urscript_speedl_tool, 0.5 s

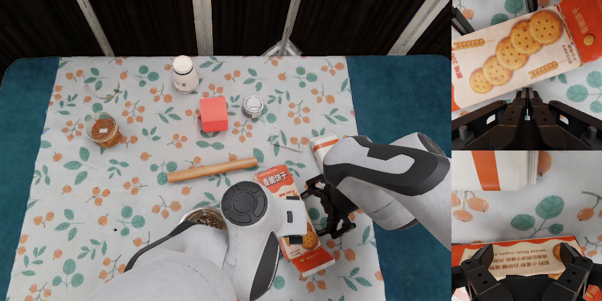R 218 808 138, -44 87 -20, 33 -5 -94, 85. L 110 789 99, 24 97 0, 0 0 -100, 1. Camera 844, 1 93 36, 100 -1 0

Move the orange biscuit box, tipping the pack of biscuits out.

speedl(in_tool([0.008, -0.001, 0.011, 0.01, 0.00, 0.00]), a=5) # right
rq_move(0) # right
speedl(in_tool([-0.003, -0.002, 0.016, -0.01, 0.00, 0.00]), a=5) # left
rq_move(255) # left
